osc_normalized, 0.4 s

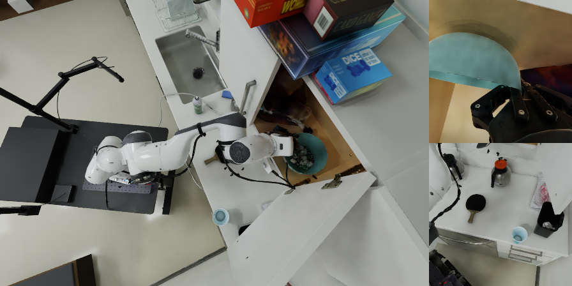R 895 98 548, 74 39 -55, -54 83 -15, 8. Camera 576 -192 1296, -2 31 -95, 100 6 0

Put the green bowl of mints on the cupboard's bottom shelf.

[0.000, 0.006, -0.001, 0.000, 0.000, 0.000, 0.99]
